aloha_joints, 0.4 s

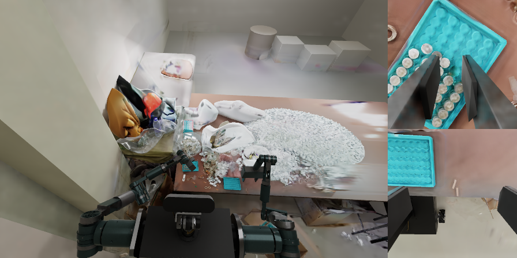R joints -72 73 99 -112 16 133 -5, 420 -418 124, -2 -2 -100, 3 -100 2, 80. L joints -127 -103 146 -63 -23 75 -3, 564 7 36, 20 -27 -94, -79 -61 1, 19. Camera -123 -5 1278, 66 0 -75, 3 -100 3
[-2.212, -1.806, 2.554, -1.095, -0.398, 1.304, -0.054, 0.24, -1.251, 1.273, 1.733, -1.954, 0.279, 2.327, -0.090, 1.00]

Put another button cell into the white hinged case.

[-2.207, -1.802, 2.555, -1.098, -0.396, 1.302, -0.053, 0.23, -1.251, 1.273, 1.733, -1.954, 0.279, 2.327, -0.090, 1.00]
